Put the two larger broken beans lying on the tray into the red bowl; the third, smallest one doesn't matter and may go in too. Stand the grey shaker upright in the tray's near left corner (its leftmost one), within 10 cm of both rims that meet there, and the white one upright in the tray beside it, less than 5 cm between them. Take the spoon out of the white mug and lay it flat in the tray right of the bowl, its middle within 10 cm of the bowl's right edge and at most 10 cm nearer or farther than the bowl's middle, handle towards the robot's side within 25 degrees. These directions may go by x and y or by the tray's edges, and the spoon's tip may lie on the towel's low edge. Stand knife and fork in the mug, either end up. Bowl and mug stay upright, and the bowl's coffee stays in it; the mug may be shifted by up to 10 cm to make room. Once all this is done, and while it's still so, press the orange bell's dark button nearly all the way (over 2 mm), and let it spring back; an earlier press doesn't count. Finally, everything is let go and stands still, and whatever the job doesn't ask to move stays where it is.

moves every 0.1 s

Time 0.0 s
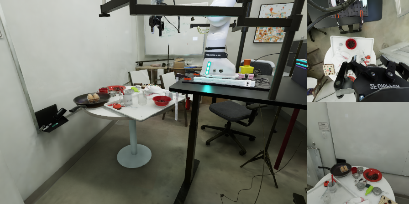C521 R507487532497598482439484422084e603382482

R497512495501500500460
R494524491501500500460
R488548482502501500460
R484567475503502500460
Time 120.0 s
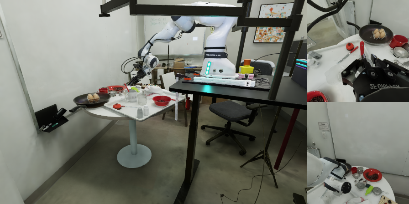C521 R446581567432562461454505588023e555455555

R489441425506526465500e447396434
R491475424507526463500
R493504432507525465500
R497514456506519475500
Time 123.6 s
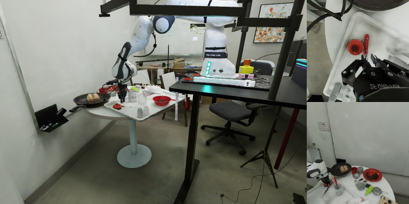C521 R437611534492600502525500597023e513468487

R504498500
R504499500
R503499500
R502500500
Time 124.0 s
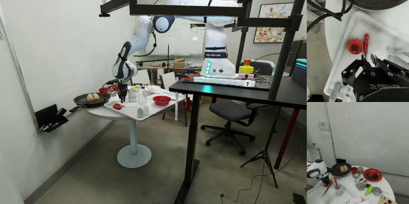C521 R438611534493600502526500597023e513468487

hold
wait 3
R500508500
R500515501
R500521501
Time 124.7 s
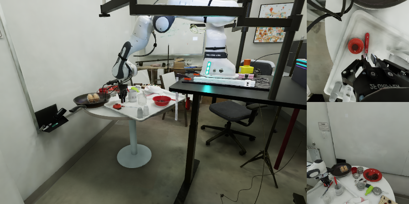C521 R438612533493600501526500597023e513468487

R499526503
R497526504
R494524505
R492521505
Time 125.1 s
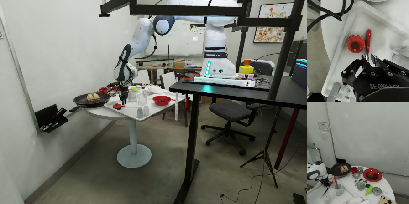C521 R440616532494600501525500597023e513471487

R491518506
R491515506
R491512506e503520501
R492511506e502518501
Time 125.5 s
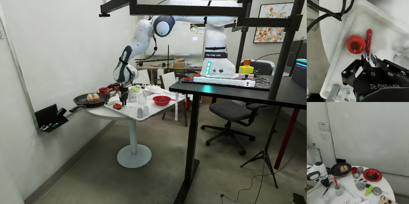C521 R440618533494600501525500597023e514473488

R492510506
R493509505
R493506503
R493502501
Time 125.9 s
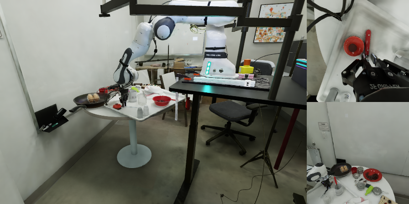C521 R439620534493600502525500597023e514477488

R494499500
R497498499
hold
R502498499
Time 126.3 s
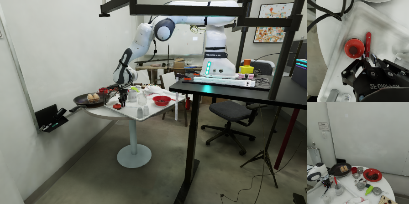C521 R437620534492600502525500597023e514478488

R502498499
R502498499
R502499499
R502499499
R502498500
R502498500
R502498500
R502499499
R502499499
R502498499
R501498500
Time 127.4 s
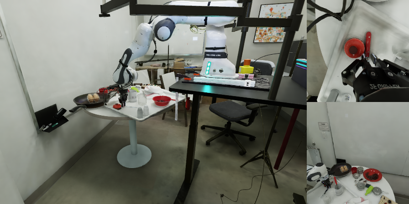C521 R438620534493600502526500597023e514478488

R501498500
R501498500
R500498500
R500498499
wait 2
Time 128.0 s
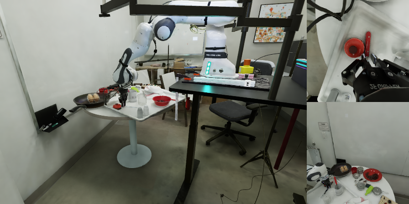C521 R438620534493600502526500597023e514477488

hold
hold
hold
hold
R499501500500499501477
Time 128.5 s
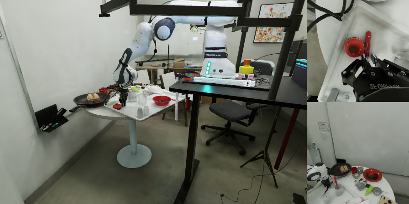C521 R438620534493600502526500597022e514477487

R499501500500499501477
R499501500500499501479
R499501500500499501488
R499500500500499501488
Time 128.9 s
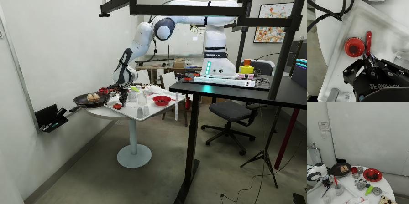C521 R438620534493600502526500597012e514477487

R499500500500499501488
hold
hold
hold
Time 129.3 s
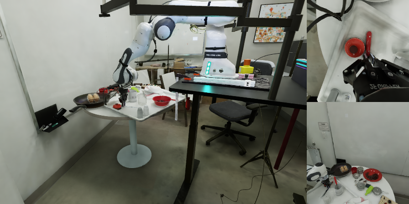C521 R438620534492600503525499597012e514477487

hold
hold
hold
R500489502
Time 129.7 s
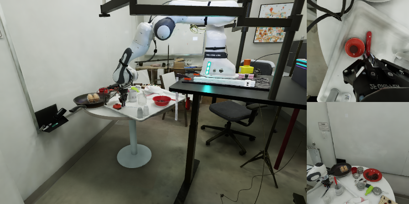C521 R438620534492600502525500597012e514476488

R501477504
R501463504
R501452504
R502444503498496506490
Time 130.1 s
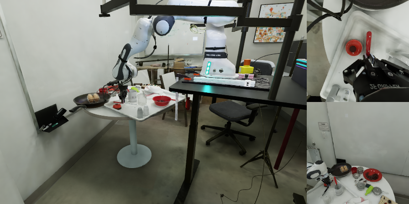C521 R437612536490599502524500597012e513469488

R504441501497492512490
R507443499495489518490
R510449500495489518490
R511452502495488518490
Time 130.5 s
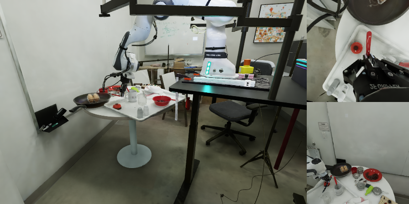C521 R436597535472596498513506599012e515452497

R509452504496488517490
R509455505495488518490
R507456506496488518490
R507454507495487521490e535464554
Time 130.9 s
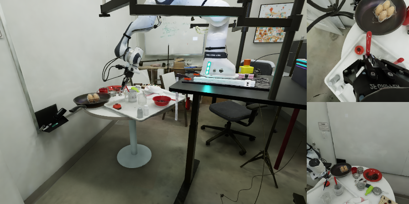C521 R437584535455589489499511599012e523440515

R506461508496489519490e529470537
R508458514494485526490
R510455518493482531490
R517460532491480537490
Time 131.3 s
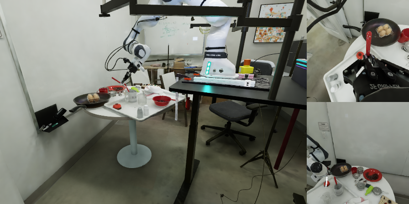C521 R437570538436573476477512597012e533432528

R525467546491480539490
R531480554491481537490
R534494554491481533490
R528506543492483525490
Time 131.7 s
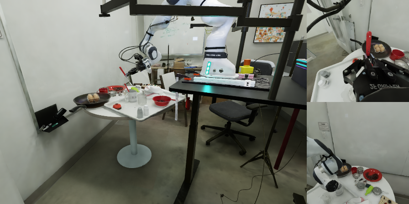C521 R445559554419541458456504590012e547433544

R519515533493486519490
R510522520495489512490
R504524511496490508490
R503525505496492504490
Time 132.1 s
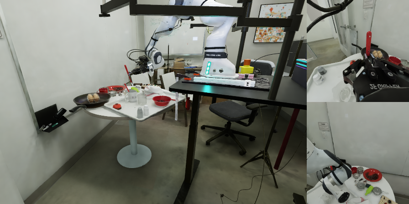C521 R448559561417526450448498585012e552442551

R504524503496493501490
R506523502497495499490
R508521502497496498490
R509520502497496497490
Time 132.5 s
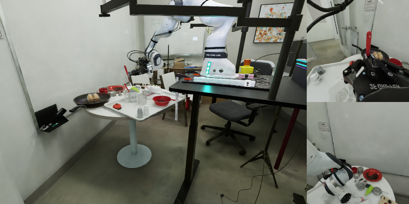C521 R447560561417523449446496584012e551446552

R509519502497496497490
R510519502497496496490
R508517502496497496490
R504513501496498497490
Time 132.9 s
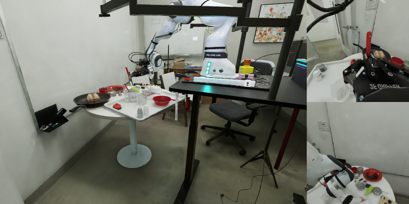C521 R450564561419523446444498583012e551448553

R500507500498499497490
R498502499
R498498499
R499497499
